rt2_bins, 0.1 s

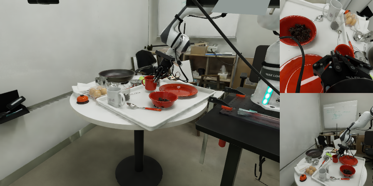R 618 -24 92, 25 56 -79, 96 -6 26, 9. Camera -42 846 408, 63 -69 -35, -74 -67 0

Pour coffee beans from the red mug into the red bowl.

0 128 128 128 128 128 128 255
